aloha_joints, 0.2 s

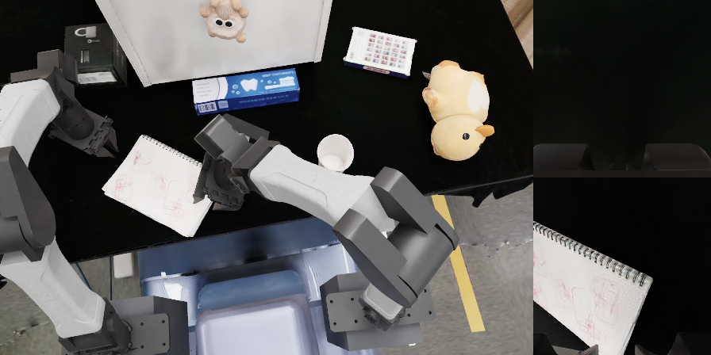R joints 42 101 60 -23 -13 64, 231 60 42, 18 45 -87, -28 -83 -48, 40. L joints 4 117 86 -55 -4 -53, 373 253 23, 6 7 -100, 84 -54 1, 12. Camera 3 -48 830, 32 -2 -95, -11 -99 -2
[0.069, 2.047, 1.503, -0.961, -0.069, -0.925, 0.17, 0.736, 1.756, 1.048, -0.402, -0.219, 1.120, 0.54]

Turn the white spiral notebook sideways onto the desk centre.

[0.062, 2.049, 1.475, -0.966, -0.069, -0.932, 0.16, 0.735, 1.798, 1.056, -0.411, -0.220, 1.119, 0.53]
